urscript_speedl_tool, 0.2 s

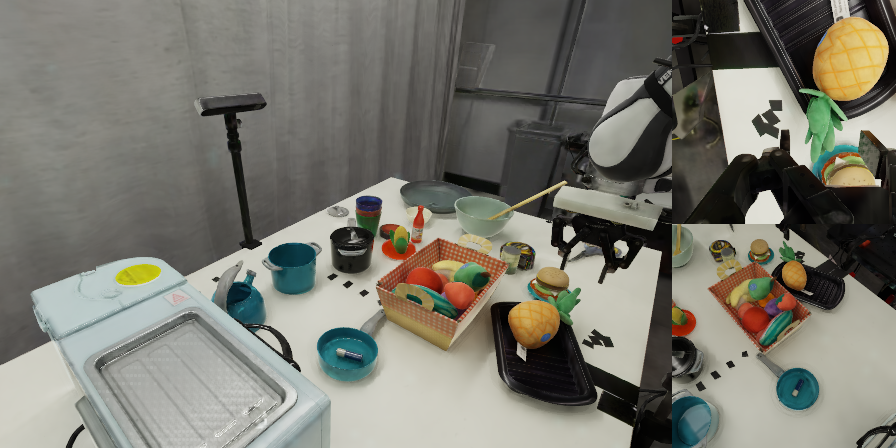R 472 407 601, 0 100 -2, -72 2 69, 60. Camera 563, 0 46 89, 100 -1 0

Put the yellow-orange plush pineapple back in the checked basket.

speedl(in_tool([-0.001, 0.002, -0.001, 0.00, 0.01, 0.01]), a=5)
rq_move(81)
